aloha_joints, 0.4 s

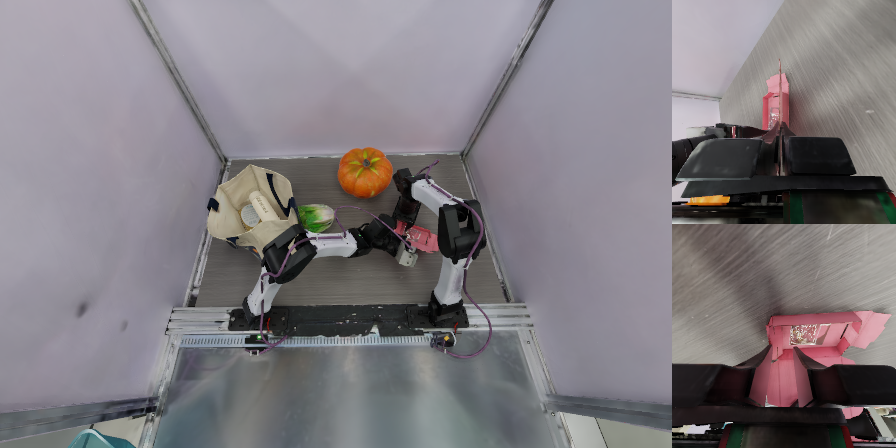R joints 14 111 81 -56 8 39, 339 -225 42, 10 -11 -99, -43 -90 6, 33. L joints -61 122 79 12 23 60, 242 -223 82, 3 -89 -46, -70 31 -64, 1. Camera -170 16 951, 50 2 -87, -1 -100 -3
[-1.066, 2.123, 1.380, 0.217, 0.408, 1.041, 0.02, 0.238, 1.943, 1.418, -0.976, 0.138, 0.674, 0.38]

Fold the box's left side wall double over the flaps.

[-1.069, 2.123, 1.380, 0.212, 0.401, 1.033, 0.00, 0.241, 1.939, 1.348, -0.855, 0.099, 0.649, 0.21]
